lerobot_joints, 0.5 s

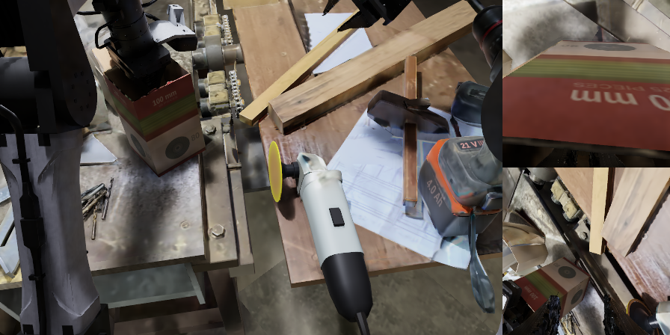R joints 13 124 131 -67 -25 50, 489 -44 235, 34 51 -79, -39 -69 -61, 31. L joints 4 128 121 -78 1 48, 452 263 119, 7 0 -100, -70 -72 -5, 10. Camera -83 0 567, 63 12 -77, 11 -99 -6
{"right_j1.pos": 12.6, "right_j2.pos": 124.3, "right_j3.pos": 130.9, "right_j4.pos": -67.0, "right_j5.pos": -24.6, "right_j6.pos": 49.7, "right_grip.pos": 34, "left_j1.pos": 4.3, "left_j2.pos": 128.4, "left_j3.pos": 121.1, "left_j4.pos": -78.0, "left_j5.pos": 0.7, "left_j6.pos": 48.0, "left_grip.pos": 11}

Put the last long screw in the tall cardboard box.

{"right_j1.pos": 12.7, "right_j2.pos": 124.9, "right_j3.pos": 131.5, "right_j4.pos": -67.7, "right_j5.pos": -24.5, "right_j6.pos": 49.8, "right_grip.pos": 34, "left_j1.pos": 4.0, "left_j2.pos": 128.9, "left_j3.pos": 119.0, "left_j4.pos": -81.0, "left_j5.pos": 0.4, "left_j6.pos": 47.8, "left_grip.pos": 0}
